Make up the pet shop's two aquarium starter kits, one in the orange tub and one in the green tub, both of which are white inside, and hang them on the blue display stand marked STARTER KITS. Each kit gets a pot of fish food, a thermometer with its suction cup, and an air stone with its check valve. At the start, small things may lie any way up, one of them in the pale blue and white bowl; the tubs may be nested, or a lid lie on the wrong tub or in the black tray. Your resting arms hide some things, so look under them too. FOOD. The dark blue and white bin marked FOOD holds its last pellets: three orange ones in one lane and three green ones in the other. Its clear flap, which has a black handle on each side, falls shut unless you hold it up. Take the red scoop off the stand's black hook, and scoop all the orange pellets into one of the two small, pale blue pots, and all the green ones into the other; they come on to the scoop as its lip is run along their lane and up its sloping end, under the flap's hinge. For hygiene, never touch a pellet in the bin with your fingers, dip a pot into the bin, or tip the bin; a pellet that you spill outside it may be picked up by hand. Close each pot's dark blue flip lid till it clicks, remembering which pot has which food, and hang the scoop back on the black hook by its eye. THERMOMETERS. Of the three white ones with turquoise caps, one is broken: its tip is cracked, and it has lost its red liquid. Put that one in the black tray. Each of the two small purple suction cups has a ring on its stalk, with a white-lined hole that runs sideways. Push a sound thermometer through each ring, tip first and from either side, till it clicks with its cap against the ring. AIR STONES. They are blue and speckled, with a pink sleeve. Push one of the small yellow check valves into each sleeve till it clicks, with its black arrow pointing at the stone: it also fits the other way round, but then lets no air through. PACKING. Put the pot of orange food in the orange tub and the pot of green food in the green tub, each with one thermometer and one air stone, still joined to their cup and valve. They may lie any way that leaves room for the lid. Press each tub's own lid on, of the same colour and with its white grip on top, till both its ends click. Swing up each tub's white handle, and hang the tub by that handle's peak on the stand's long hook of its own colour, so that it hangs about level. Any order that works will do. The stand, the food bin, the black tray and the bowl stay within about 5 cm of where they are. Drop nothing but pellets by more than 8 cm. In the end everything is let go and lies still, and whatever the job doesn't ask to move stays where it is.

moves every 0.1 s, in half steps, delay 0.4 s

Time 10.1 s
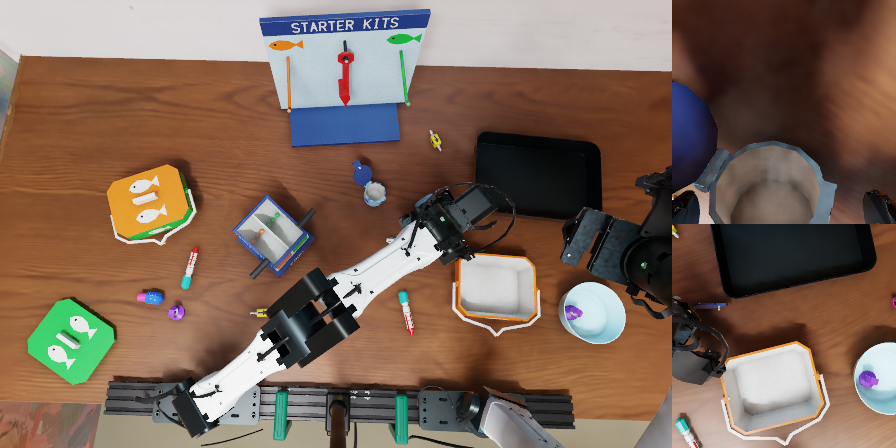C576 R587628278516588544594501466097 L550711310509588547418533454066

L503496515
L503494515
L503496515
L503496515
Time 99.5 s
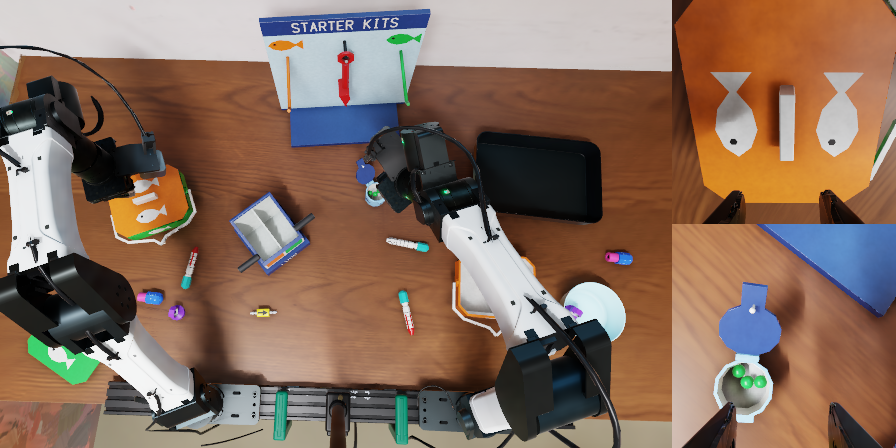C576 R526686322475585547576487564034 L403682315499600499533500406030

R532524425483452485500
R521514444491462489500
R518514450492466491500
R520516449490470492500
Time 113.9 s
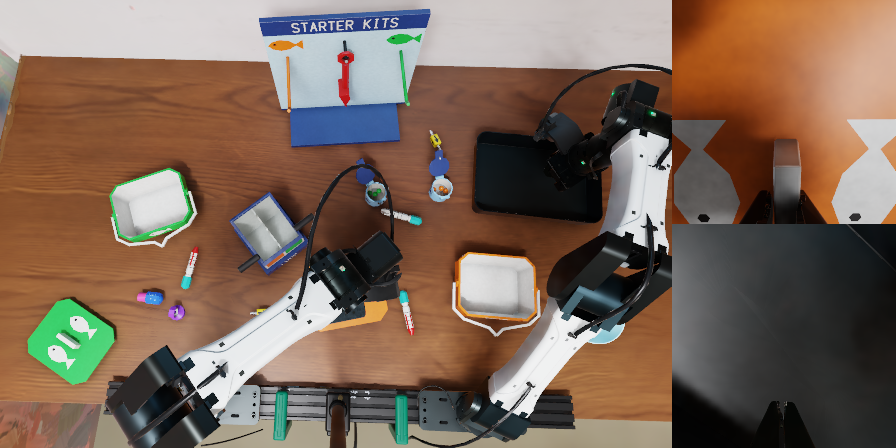C576 R609698328491599514585500553000 L504696266503600502517502401009

L484558482492502510492
L481558481491502513492
L481552481491502513492
L481552481491502513492
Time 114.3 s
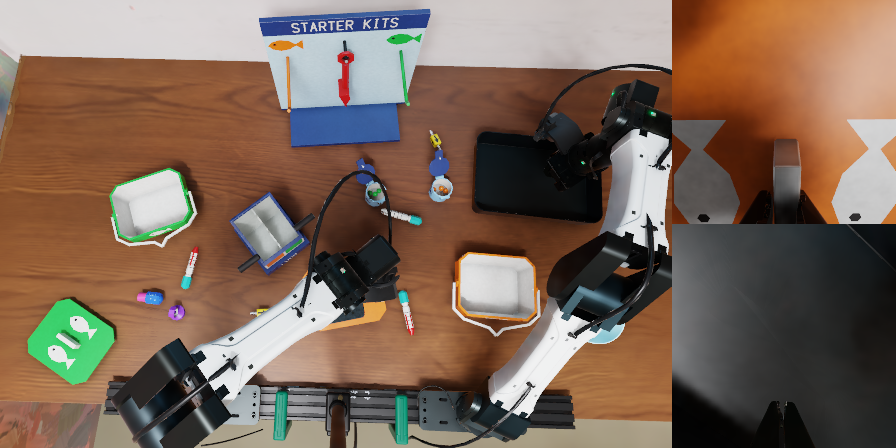C576 R609698328491599514585500553000 L504701267503600503517502401009

L484552482492502510492
L483554480492502510492
L480550480490502511492
L480542480491502513492
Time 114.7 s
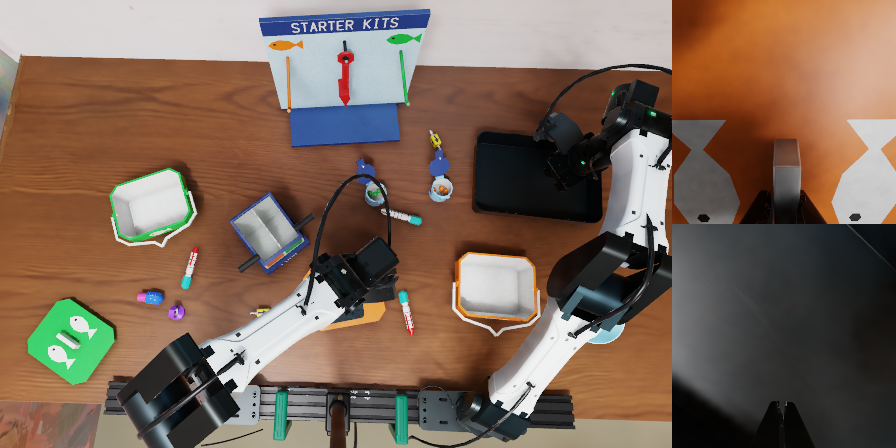C576 R609698328491599514585500553000 L504704266503600503517502401009

L481538481492502510492
L482536483492502510492
L481536481492500510492
L482536483492500510492
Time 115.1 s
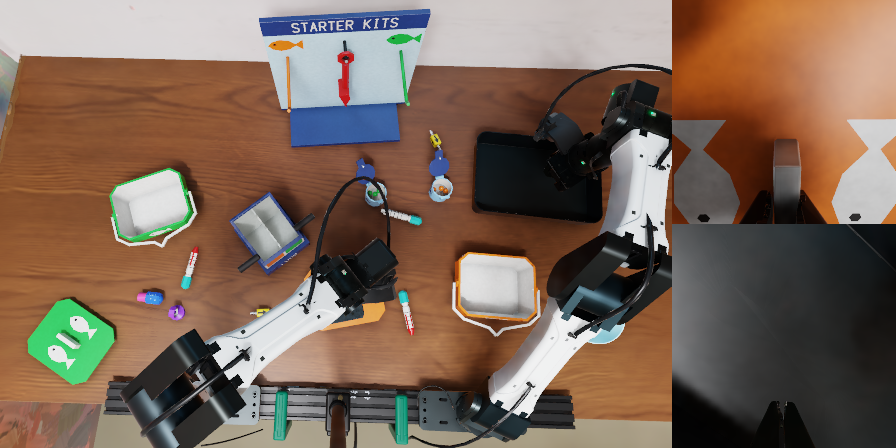C576 R609698328491599514585500553000 L504706266503600503517502401009

L486530485494502509492
L492516491496500505492
L498506497
hold
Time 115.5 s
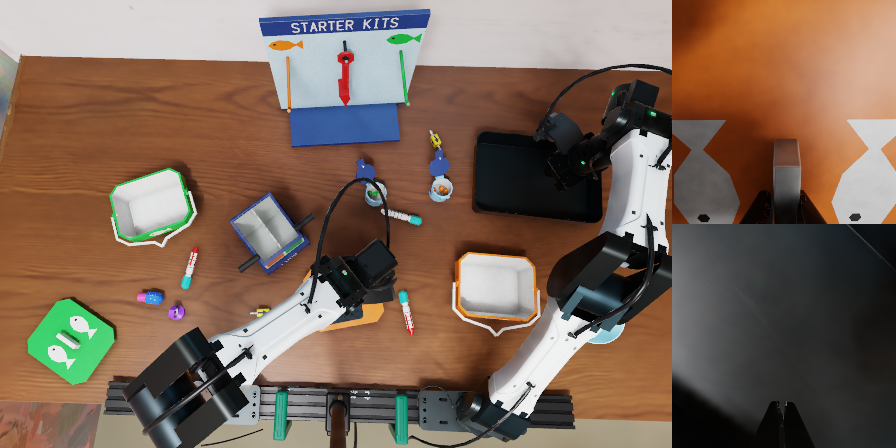C576 R609698328491599514585500553000 L503708266501600502517501401009

hold
hold
R473492487500492500535 L499502498498500501514
R447484472500484500535 L499502498498500501512
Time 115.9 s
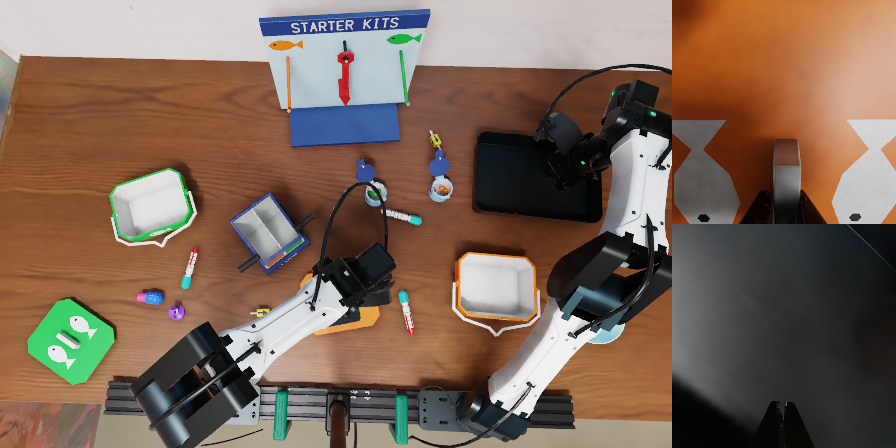C576 R609698328491599514585500553000 L502711264499600499516500401009

R445480469498482501521 L499502498500500500508
R433456477506476498500 L500486500
R423446476511470498500 L500470500
R410450467511466498500 L501456502
R428458477509472499500 L510454508
R427464475509472499500 L514444515508496490526
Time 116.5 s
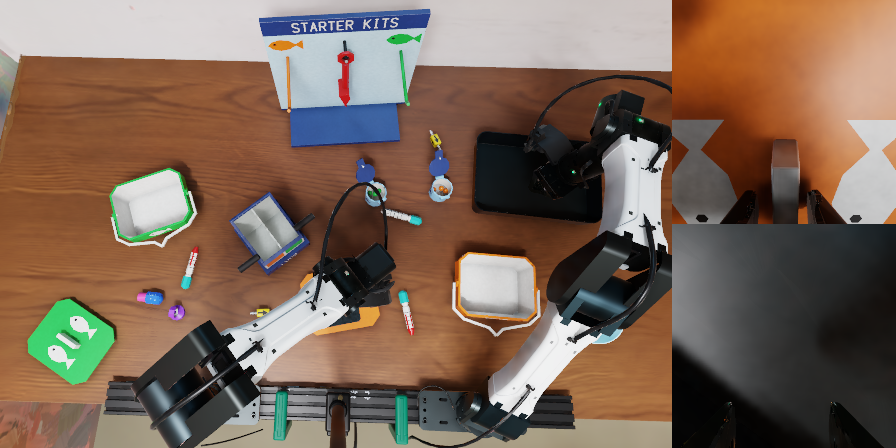C576 R604701322488599508583505555035 L502711264498600499516499401020

R423472469507472500500 L511436517510490489526
R410472460507468500500 L506428517510486489512
R425470472508472502500 L510436520510488489500
R427474471508472502500 L501446521511480491500
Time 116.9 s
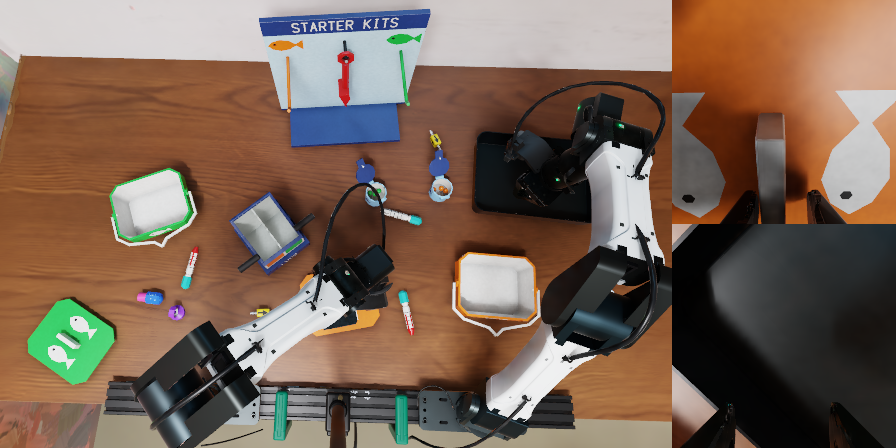C576 R594697318488599508576504565035 L499711262494600496516497401020

R424480466508470502500 L490454521511472491500
R412484459506468501500 L479456518511466491500
R408484459508466502500 L469460518510464494500
R409488458508466502500 L463468512508464497500
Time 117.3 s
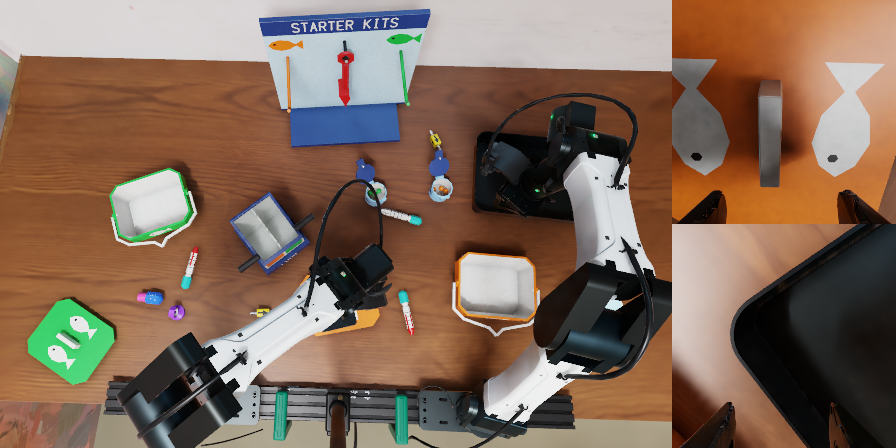C576 R582696312487599507567504575035 L498705262495600496521497402045

R410490456507468503500 L462474510508466497500
R428490465507474503500 L469476511507472496500
R430494464507474503500 L468476509507470496500
R426500462507472503500 L465476508506468498500
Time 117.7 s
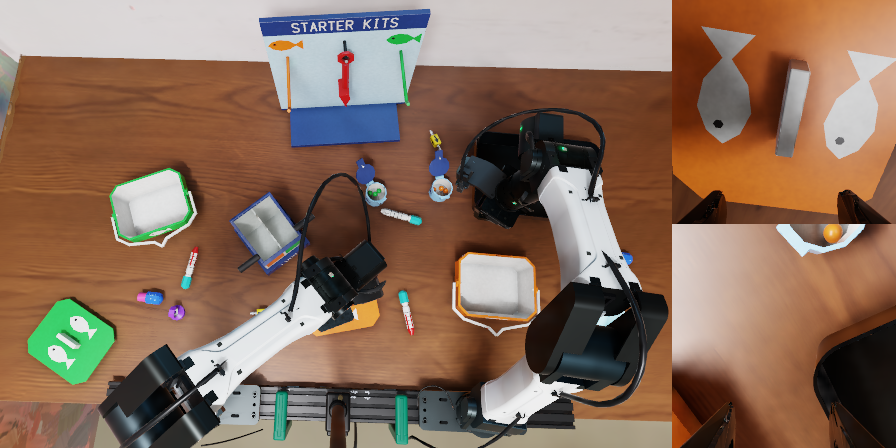C576 R572696307486599505557504582035 L497701263498600499532500405045

R414504455505470504500 L459476510506464498500
R431498463505474504500 L466478510508470497500
R433502462505476504500 L460476509508466497500
R430506462507474503500 L452476507508460497500
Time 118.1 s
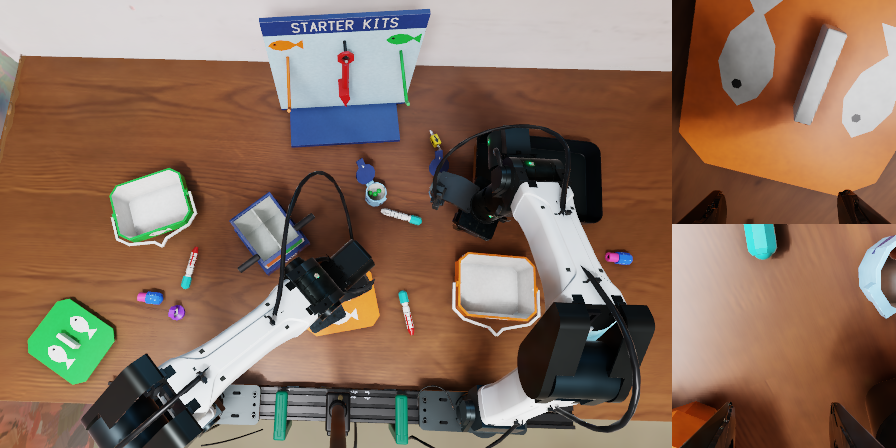C576 R559697301485599503544504590035 L492700263498600500547501412045

R436506463505476504500 L459478510508464497500
R459498474504484502500 L453478509509458499500
R481490486505492504500 L446478508507452500500
R489488490507496503500 L437478509509446499500
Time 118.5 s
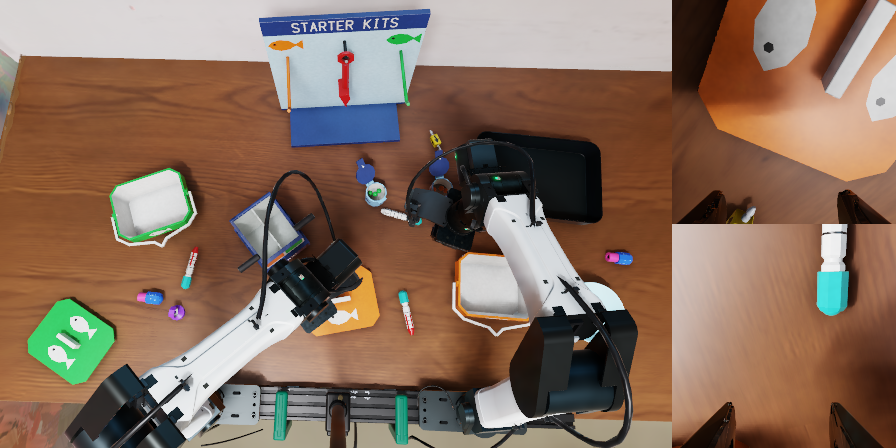C576 R549700296485599501532504595035 L486699263497600501560502420045

R489488490507496503500 L437478509511444498500
R488488489507496503500 L436478508509442499500
R488488489505496504500 L435480506509442499500
R490490492504496502500 L435482506509442499500
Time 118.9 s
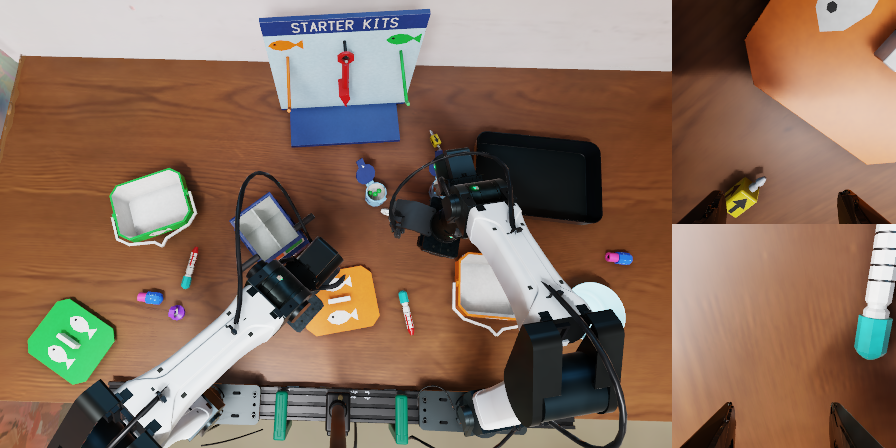C576 R544701293485599500526504596035 L480698264497600502573504431045

R492494495 L436484503510442501500
R495500496 L437484505510444501500
L439486506510446501500
L437486505508446502500
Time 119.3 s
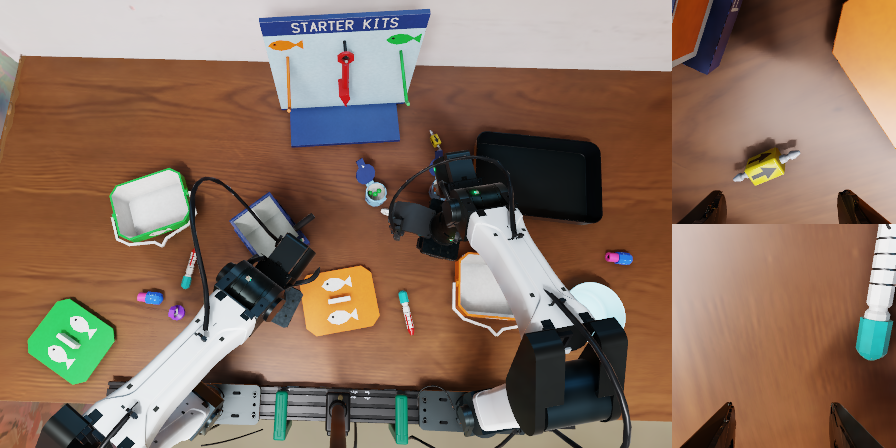C576 R543700292484599501525503597035 L471696265496600504589505455045

L436486503508444502500
L435488502508444502500
L435488502510444501500
L435490502508444502500
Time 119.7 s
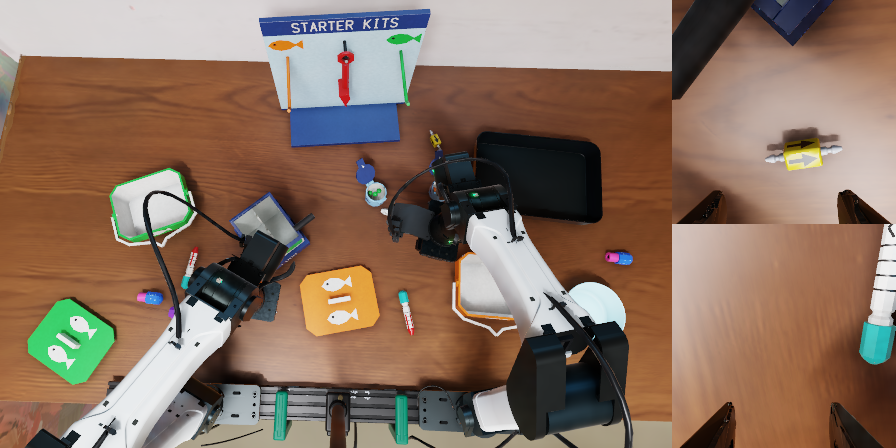C576 R542700292484599502524502597035 L461695265494600505599506485045

L433490500508444502500
L432492498508444502500
L434492497508446502500
L435492499509446503500
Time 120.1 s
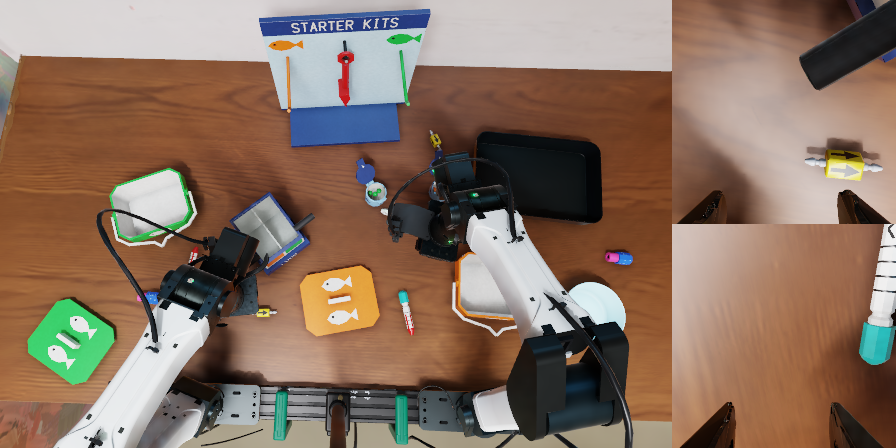C576 R542700292484599502524502597035 L452695265493600506599506510045

L435494499509446503500
L433494500509446503500
L435494502509444503500
L435496502509446503500
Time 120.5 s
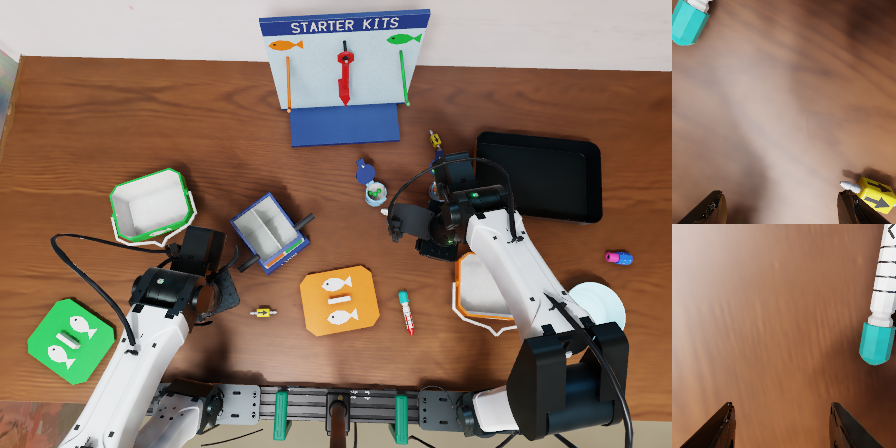C576 R542700292484599502524502597035 L441695265491599505591506541045

L436498501509446503500
L438500499507448503500
L438502497505448504500
L438504497505448504500
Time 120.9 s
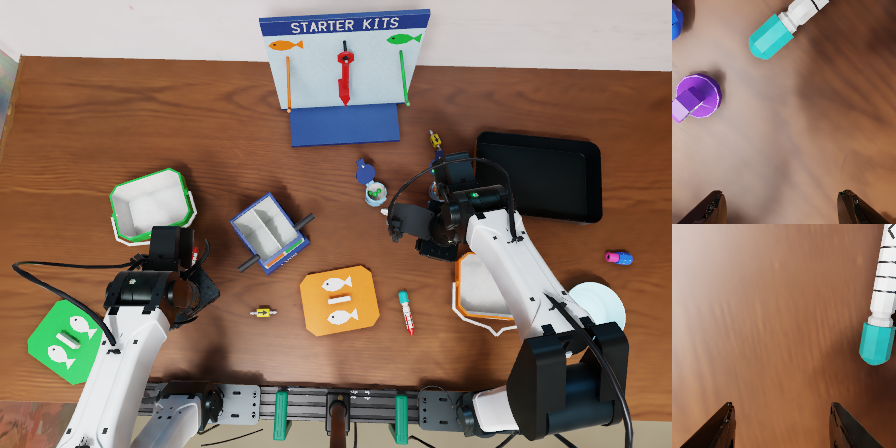C576 R542700292484599502524502597035 L433695265489599504578506563045

L438502499505448504500
L454500499505462504500
L460498500505466504500
L459496503505468504500
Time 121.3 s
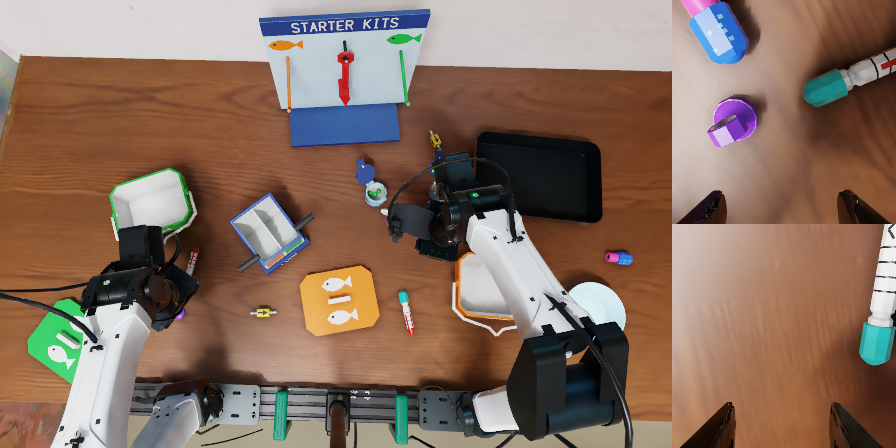C576 R542700292484599502524502597035 L423696265488599505558503582045

L458498501505468504500
L462496503505472504500
L466492505506476506500
L467492504503478505500
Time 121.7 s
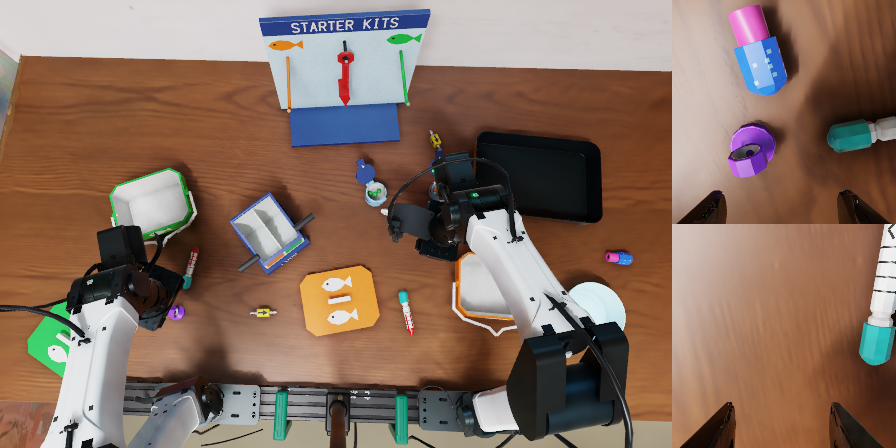C576 R542700292484599502524502597035 L416698264487599503537502593045

L467490504504480507500
L467490507506480506500
L468486509506482506500
L472486508506486506500
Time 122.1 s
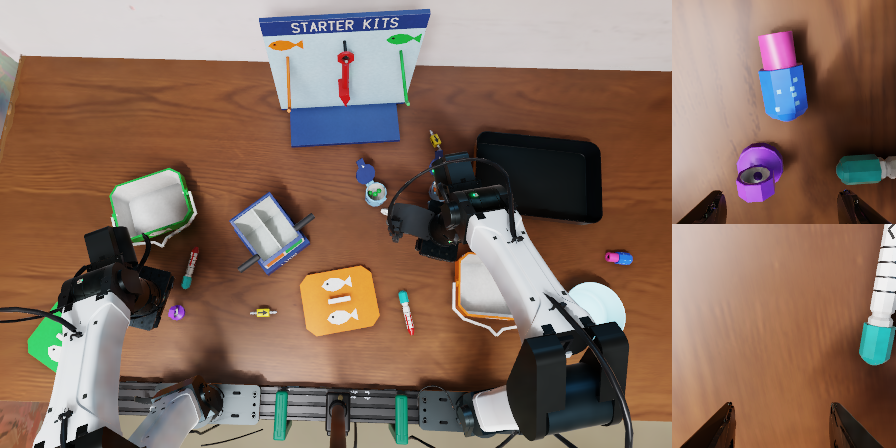C576 R542700292484599502524502597035 L412699263487599501525502597045

L478484510506492506500
L480482513506494506500
L481482512506496506500
L481482512506496506500
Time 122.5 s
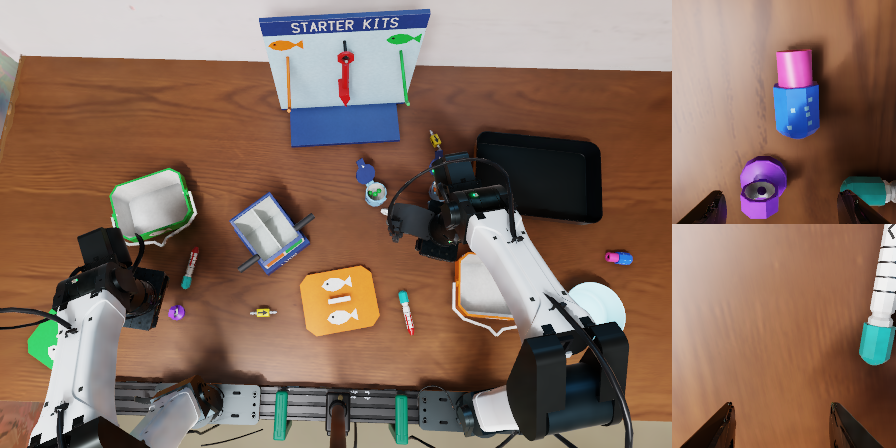C576 R542700292484599502524502597035 L410700263487599500517502599045

L481482512506496506500
L483484511504496507500
L490488506503498505500
L494492502
L496496500
